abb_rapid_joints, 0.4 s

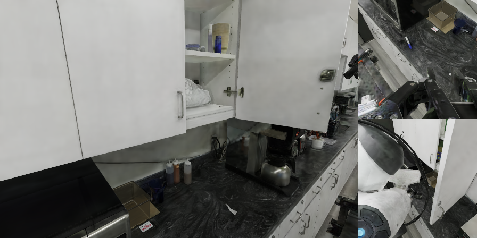R joints -34 -22 -36 -136 29 92 55, 252 -261 685, 46 59 -66, 78 -63 -2, 29. Camera 147 513 685, 77 -59 -23, -61 -79 -2
MoveAbsJ [-34.0,-22.1,-35.5,-136.0,28.8,92.2,55.2], vmax, fine, tool0;
g_MoveTo 29.4;

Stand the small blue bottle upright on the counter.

MoveAbsJ [-35.9,-38.4,-24.2,-147.3,38.2,104.8,73.6], vmax, fine, tool0;
g_MoveTo 55.7;
